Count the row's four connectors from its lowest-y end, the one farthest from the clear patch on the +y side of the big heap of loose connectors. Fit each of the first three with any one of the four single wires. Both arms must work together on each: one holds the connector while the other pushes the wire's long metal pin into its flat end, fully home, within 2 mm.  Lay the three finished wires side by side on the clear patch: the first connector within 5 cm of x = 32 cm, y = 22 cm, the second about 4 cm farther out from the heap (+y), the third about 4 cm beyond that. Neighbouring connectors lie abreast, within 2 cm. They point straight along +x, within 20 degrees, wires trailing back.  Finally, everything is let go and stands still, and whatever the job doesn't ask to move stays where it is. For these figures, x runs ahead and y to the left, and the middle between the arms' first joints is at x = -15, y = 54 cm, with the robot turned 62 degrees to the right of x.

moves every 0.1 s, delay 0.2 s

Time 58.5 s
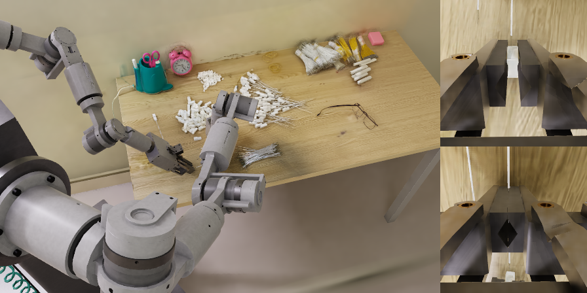C554 R495798455494599515540516410000e494702367 L476796446549585522541500409007e390699485

R500499500 L496497499503500494494
L496498499503501495494
R500497500 L497498499502501495494
R500496500 L498498500503500494494
R500496500 L497498500503500494494
R500496500 L498498499503501494494
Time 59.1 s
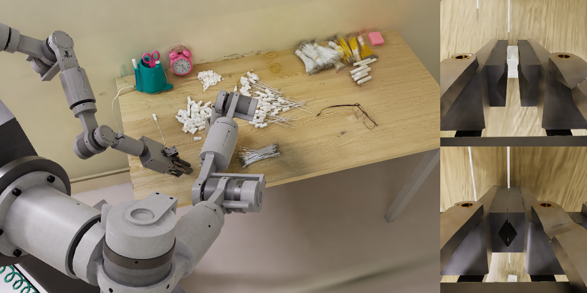C554 R495797455494599515540516410000e494702367 L474796446557578525541500409007e387701484

R501496500 L499499499502501496494
R501492500 L499494500502500496494
R500487500 L500489500502500495494
R500491500 L500493499501500497494
R500498500 L500498501
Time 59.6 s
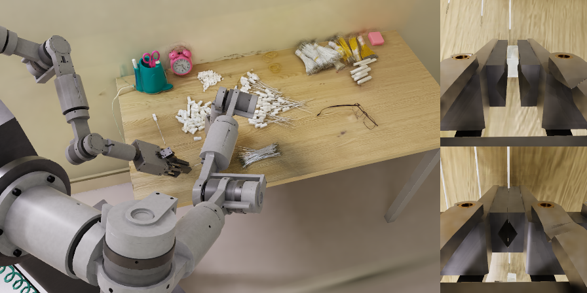C554 R494793455494599515540516410000e495702367 L473793445564572528540500408007e385704483

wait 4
R500500499
R500500498
R500501498
R500501498
R500501498
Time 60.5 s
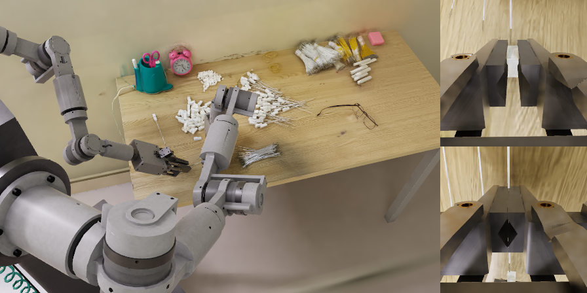C554 R494793454493599515540516410000e495703366 L473793445564571528540500408007e385704483

R500501498
R499501498
R499501498
R498500499
R498500499
